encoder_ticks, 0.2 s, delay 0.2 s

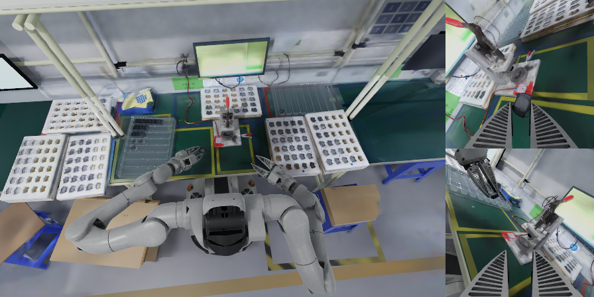R joints -146 -15 32 -135 -2 24 43, 328 -201 157, 76 59 -29, 63 -54 56, 40. L joints 143 78 -31 -148 -22 26 -9, 418 103 146, 62 -55 -56, -77 -31 -56, 29. Camera -167 9 1290, 46 -3 -89, -8 -100 -1
388,1874,2412,514,2021,2318,2535,40,3680,2936,1692,360,1799,2339,1946,29

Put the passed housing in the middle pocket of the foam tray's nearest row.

478,1802,2266,369,1800,2218,2544,42,3316,3052,2071,333,1924,2308,1945,19
